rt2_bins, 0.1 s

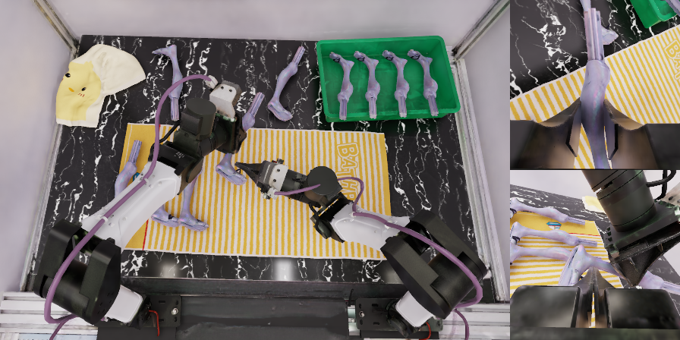R 318 70 152, 33 94 2, 88 -32 35, 0. L 413 79 123, 65 -50 -56, -45 -86 24, 27. Camera 63 40 911, 31 0 -95, 1 -100 1

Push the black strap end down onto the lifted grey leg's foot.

0 126 129 128 128 128 128 255 128 128 128 128 128 128 255
